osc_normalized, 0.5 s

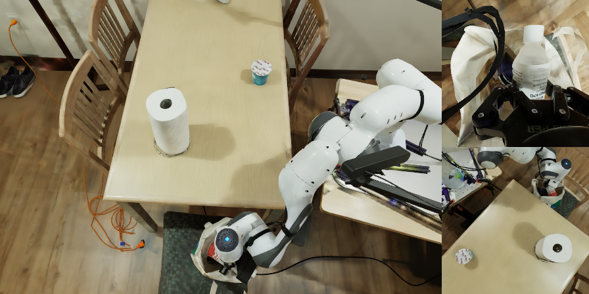R 417 608 -110, -11 3 -99, 27 96 0, 58. Camera 436 758 1144, 12 -44 -89, -96 -28 1

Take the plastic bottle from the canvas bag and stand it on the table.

[-0.004, -0.001, 0.210, 0.045, 0.122, 0.002, 0.61]
